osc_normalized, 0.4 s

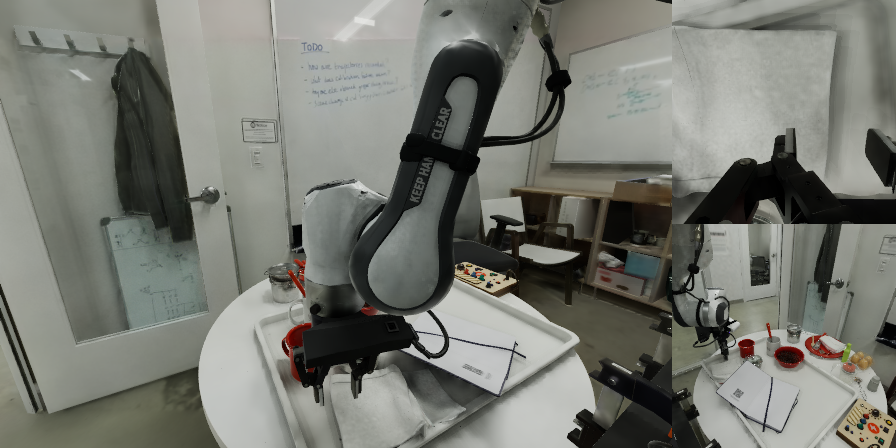R 450 315 65, -1 1 -100, 27 96 0, 50. Camera 132 481 442, 85 -46 -25, -48 -88 -3

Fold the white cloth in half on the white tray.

[0.000, 0.002, 0.000, 0.000, 0.000, 0.000, -0.19]
